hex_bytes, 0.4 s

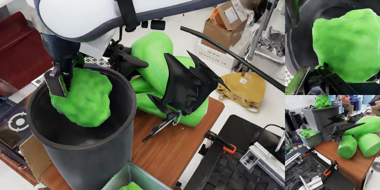R -150 461 445, -1 100 0, -22 0 -98, 68. Camera 821, 0 74 67, 100 0 0

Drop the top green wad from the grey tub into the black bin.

7F17FE8038057F7802006
